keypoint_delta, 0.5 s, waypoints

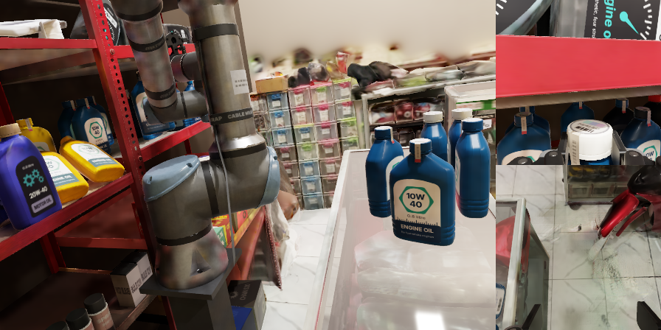R 741 -16 724, 17 89 43, 94 -2 -34, 87. L -329 -17 1150, -79 0 61, 61 0 79, 41. Camera 391, -5 28 96, 99 16 0

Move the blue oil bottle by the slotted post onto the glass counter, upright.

R500500500496500502504500498 L524497487497499489543499556
